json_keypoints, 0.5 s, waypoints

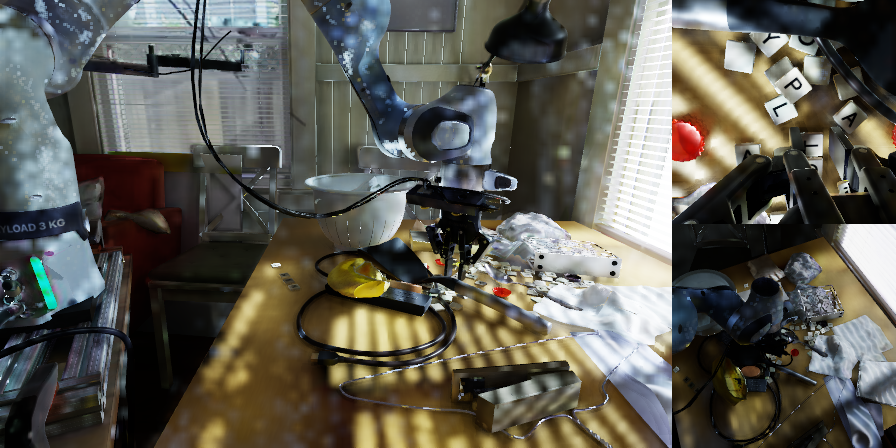R 674 -100 14, 0 0 -100, -36 93 0, 26. Camera 151 -671 315, 40 88 -27, 91 -42 1
{"arm": {"points": [674.5, -99.6, 133.7, 682.5, -120.9, 13.7, 666.1, -78.1, 13.7]}}

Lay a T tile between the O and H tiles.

{"arm": {"points": [676.1, -100.4, 131.3, 679.5, -109.8, 11.3, 672.4, -91.1, 11.3]}}
